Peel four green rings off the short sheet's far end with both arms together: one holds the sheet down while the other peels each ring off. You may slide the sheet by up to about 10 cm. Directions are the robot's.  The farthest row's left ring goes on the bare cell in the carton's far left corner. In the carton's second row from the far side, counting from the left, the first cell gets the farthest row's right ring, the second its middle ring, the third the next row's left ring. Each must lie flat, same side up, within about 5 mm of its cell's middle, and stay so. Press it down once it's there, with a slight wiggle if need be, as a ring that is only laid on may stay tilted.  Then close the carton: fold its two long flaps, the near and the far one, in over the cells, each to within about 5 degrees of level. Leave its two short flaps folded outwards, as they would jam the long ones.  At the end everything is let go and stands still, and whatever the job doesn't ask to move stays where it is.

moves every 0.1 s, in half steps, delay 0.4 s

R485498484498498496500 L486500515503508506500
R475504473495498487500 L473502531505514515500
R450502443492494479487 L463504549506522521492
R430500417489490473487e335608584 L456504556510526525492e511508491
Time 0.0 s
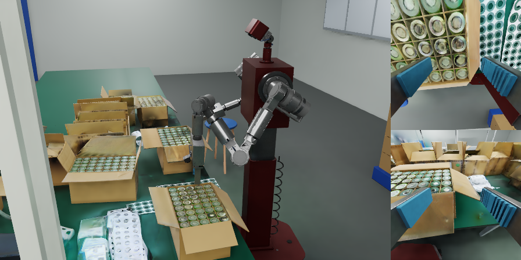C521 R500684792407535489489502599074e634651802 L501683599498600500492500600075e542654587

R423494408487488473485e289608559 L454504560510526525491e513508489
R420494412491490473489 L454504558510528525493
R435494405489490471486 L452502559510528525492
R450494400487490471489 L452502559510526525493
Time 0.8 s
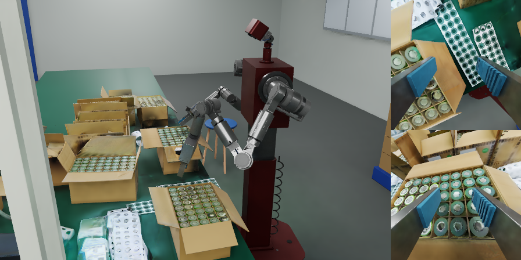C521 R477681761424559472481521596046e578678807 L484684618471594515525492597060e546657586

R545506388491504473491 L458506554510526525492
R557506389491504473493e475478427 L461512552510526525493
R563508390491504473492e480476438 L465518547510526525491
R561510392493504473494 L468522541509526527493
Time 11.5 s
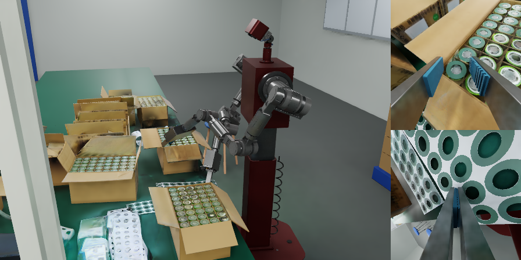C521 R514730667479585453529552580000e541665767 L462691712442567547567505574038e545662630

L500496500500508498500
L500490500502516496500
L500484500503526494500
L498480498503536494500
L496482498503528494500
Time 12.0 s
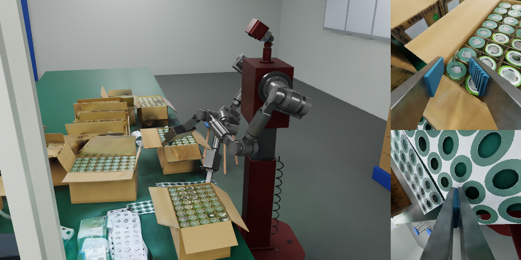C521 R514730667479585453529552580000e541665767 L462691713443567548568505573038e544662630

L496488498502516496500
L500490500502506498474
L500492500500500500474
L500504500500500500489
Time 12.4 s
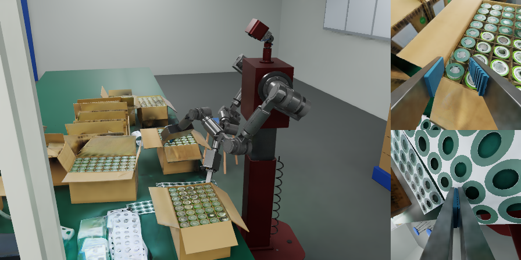C521 R514730667479585453529552580000e541665767 L462689712457568559581501558038e538657624

L500516500e499500492
L500520500e499500492
L500520500
L500514500
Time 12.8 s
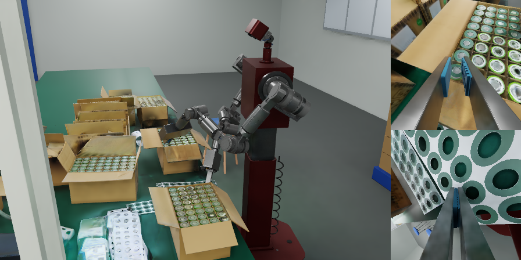C521 R514730667479585453529552580000e541665767 L462688712461568561584499554014e536655622

L500512500
L500486500
L500460500
L496458459498496500505
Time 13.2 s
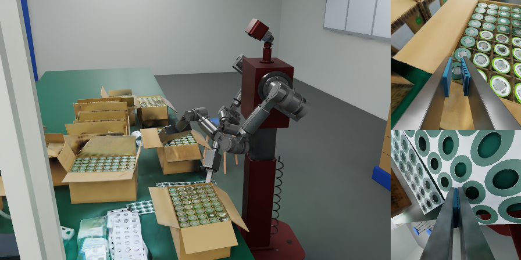C521 R514730667479585453529552580000e541665767 L462690712460568562584500554013e535655621

L496466419498494500505
L493484387498492500510
L495496375498490498508
L492510381496488498511
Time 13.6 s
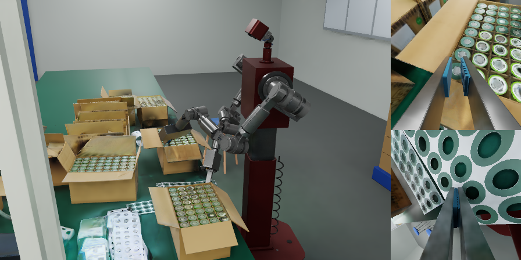C521 R514730667479585453529552580000e541665767 L462687711461568561584499554014e535654619

L493520393496488498509
L493538411496490500507
L492554425494492499500
L489584453492494499500
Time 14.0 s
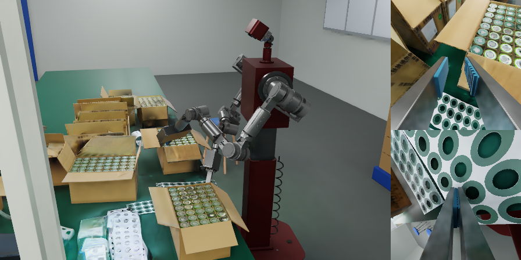C521 R514730667479585453529552580000e541665767 L460683688457569558580500560027e537655604

L485606474492496501500e531532515
L489612493492496501500e529534529
L490608499492496501500
L494582501
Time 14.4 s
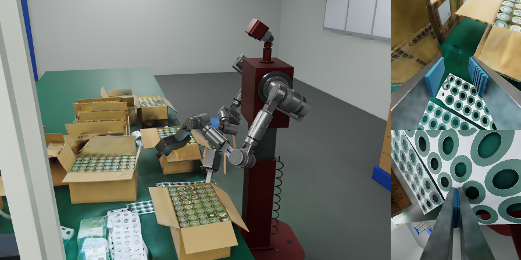C521 R514730667479585453529552580000e541665767 L459692671453572552576502565037e543658595

L496560500
L498544498
L498534498
L500518498
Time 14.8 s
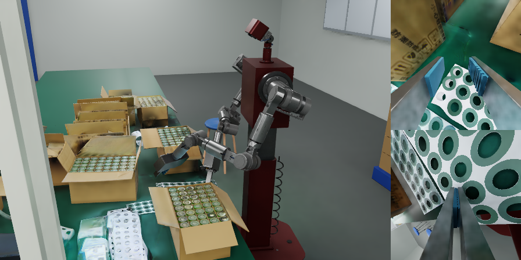C521 R514730667479585453529552580000e541665767 L456715668452574546574506567037e547664599

hold
hold
hold
L497496506500500502500
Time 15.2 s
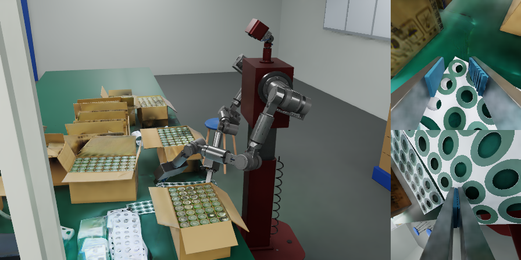C521 R514730667479585453529552580000e541665767 L455724668452574546574507567037e548665601

L495492510500500504500
L497496508
hold
hold
hold
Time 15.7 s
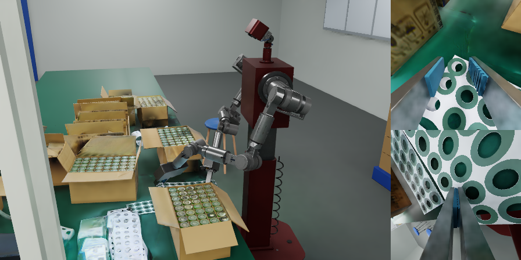C521 R514730667479585453529552580000e541665767 L455724668451574546574507567037e549665601

hold
L500508498
L500518498
L500512498500500500488
L500506500500500500488
L500502500500500500494
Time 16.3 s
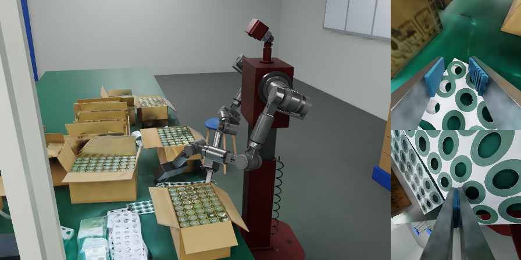C521 R514730667479585453529552580000e541665767 L455723669450573546574508567037e549666602

L500500500500500500495
L502490500
L502478502
L502470502500500500506
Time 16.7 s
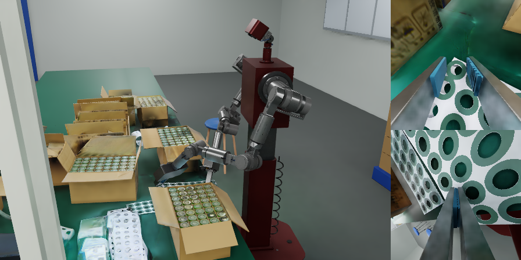C521 R514730667479585453529552580000e541665767 L455725669450573546574508567030e549666602

L502466502
L500480502
L500494500
hold
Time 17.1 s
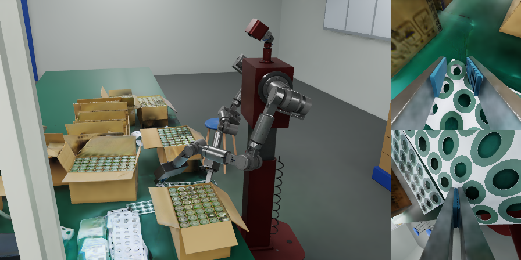C521 R514730667479585453529552580000e541665767 L455723669450573547574507567030e549666602

hold
hold
hold
L502478498502500500500
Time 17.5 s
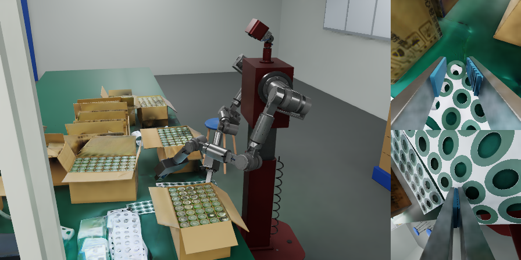C521 R514730667479585453529552580000e541665767 L456719670450573547574507567030e549665601

L504454498504502498500
L506426499504502498500
L508406497504502498500
L510402501506504499500
L511406507506504497500
L515422526506504499500
L516436540506504499500
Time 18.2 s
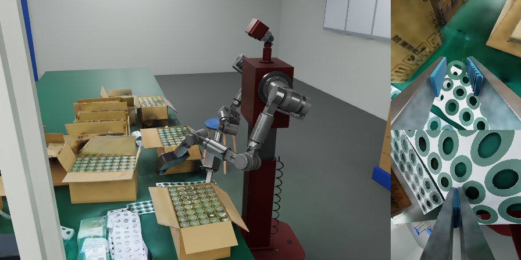C521 R514730667479585453529552580000e541665767 L457708670452573549575505566030e547663598

L519454554
L520464564
L522476579502502502500
L523486587
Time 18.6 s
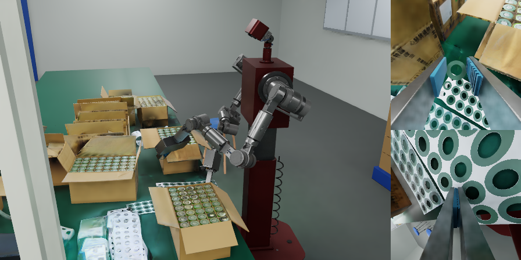C521 R514730667479585453529552580000e541665767 L460690673454571553576501565030e542659597

L527492595502502502500
L528494599e506512579
L527498595502502502500e510510575
L523502589
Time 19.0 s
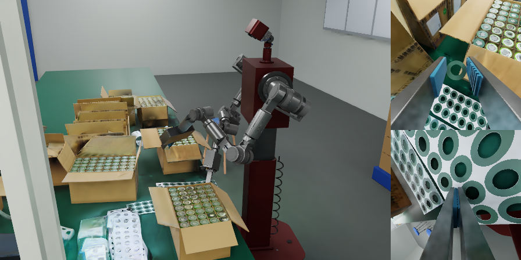C521 R514730667479585453529552580000e541665767 L464682688455570556577499564030e540658606

L512516560
L505526535
L498532516
L497532510
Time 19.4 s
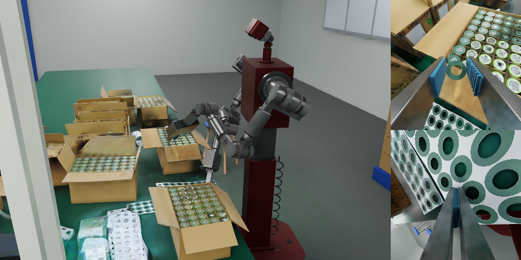C521 R514730667479585453529552580000e541665767 L469682708454569556578500563030e540660620

L497516506
L500504502
hold
hold
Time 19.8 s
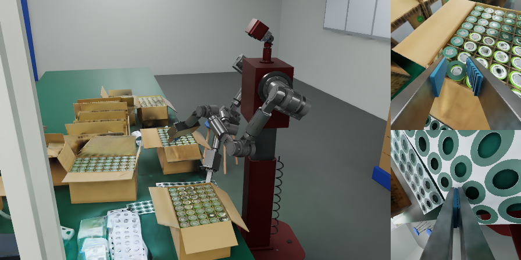C521 R514730667479585453529552580000e541665767 L470687714454569557578500563030e542661625

hold
L502506500
L504512500
L502514500
L500510500
L500504500
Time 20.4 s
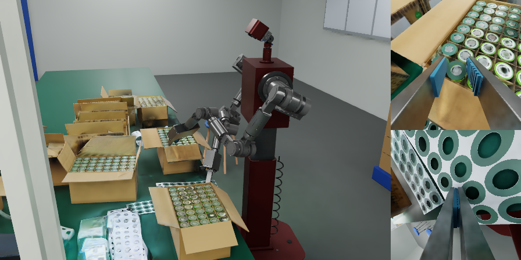C521 R514730667479585453529552580000e541665767 L470690714455569556577500563030e542661626

hold
hold
hold
L500502498
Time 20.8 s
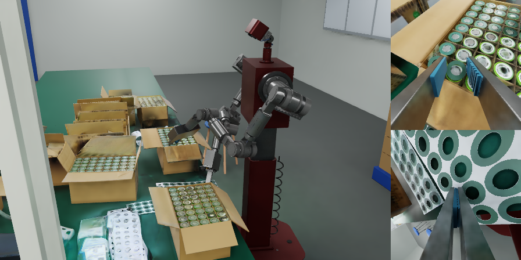C521 R514730667479585453529552580000e541665767 L470691715454568557578499563030e543662626

L498504496
L498504496
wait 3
L500500500500500502514
L500498500502500502506
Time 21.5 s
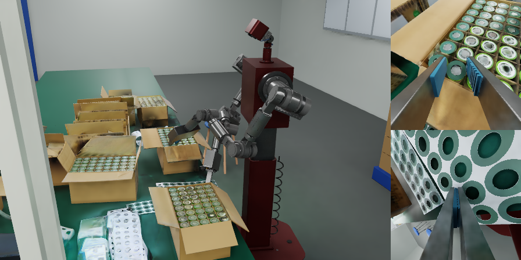C521 R514730667479585453529552580000e541665767 L470691715454568557578500563030e543662625

hold
hold
hold
hold
hold
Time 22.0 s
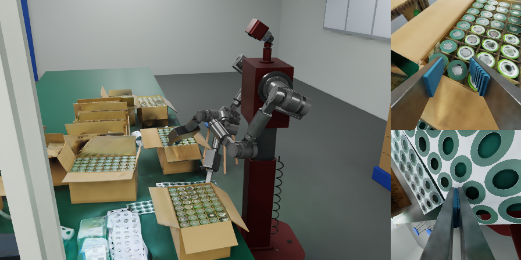C521 R514730667479585453529552580000e541665767 L470692714454568557578500563038e544663625

L502490500500508500500
L504480502500514500500
L502476500500514500500
L502478500500512500500
L500486500500506500475
L500492500500502500475
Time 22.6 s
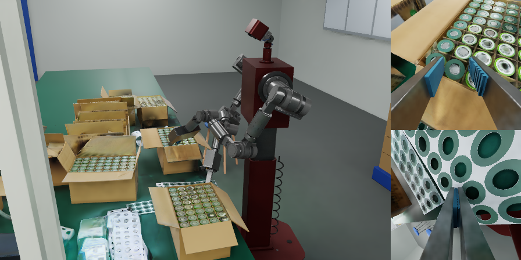C521 R514730667479585453529552580000e541665767 L471691715457568559580500560037e543662624

L500504500500500500489
L500516500
L500518500
L500518500
